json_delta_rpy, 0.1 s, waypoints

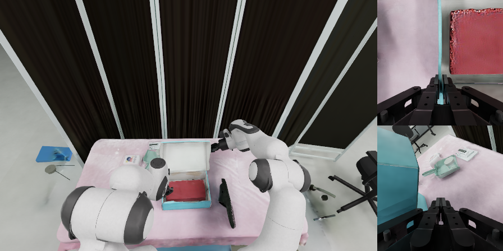R 661 -79 164, -3 89 -45, 81 -24 -54, 2. L 387 171 98, 0 1 -100, 5 -100 -1, 5. Camera -106 48 1165, 70 -2 -71, 0 -100 2

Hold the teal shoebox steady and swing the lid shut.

{"right": {"position": {"x": -40.0, "y": -5.0, "z": 35.0}, "rotation": {"roll": -0.4, "pitch": 2.6, "yaw": 1.3}, "grip": 0.00}, "left": {"rotation": {"roll": 0.0, "pitch": 0.1, "yaw": -0.3}, "grip": 0.49}}
